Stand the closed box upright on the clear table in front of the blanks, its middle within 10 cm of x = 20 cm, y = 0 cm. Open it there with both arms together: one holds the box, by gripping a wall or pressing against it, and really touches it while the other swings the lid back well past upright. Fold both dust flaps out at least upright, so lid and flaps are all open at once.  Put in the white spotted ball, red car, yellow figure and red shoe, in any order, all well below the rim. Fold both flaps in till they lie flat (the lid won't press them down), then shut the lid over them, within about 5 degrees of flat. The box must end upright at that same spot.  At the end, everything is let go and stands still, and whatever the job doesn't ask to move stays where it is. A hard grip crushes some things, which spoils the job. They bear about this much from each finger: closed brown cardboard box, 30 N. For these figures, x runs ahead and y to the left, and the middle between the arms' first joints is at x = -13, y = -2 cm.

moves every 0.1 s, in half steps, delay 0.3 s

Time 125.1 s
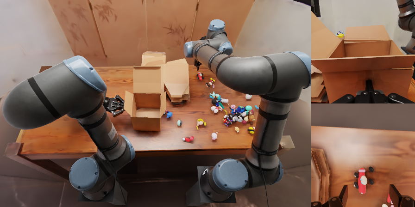C558 R574730451500600500600500509070 L469720374596527497498496400000

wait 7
R498512499500502500494
R496522498500504500494
R493532496500506500494
R491540495500508500490
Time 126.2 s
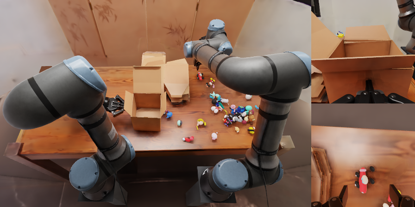C558 R574730451500600500600500508070 L469720374596527497498496400000

R493546496
R495550497
R496550498
R498552499
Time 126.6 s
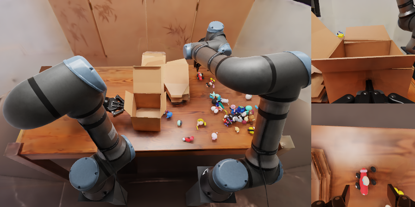C558 R573733450500600500600500506064 L469720374596527497498496400000

R497552501
R499552502
R499546502
R500540500
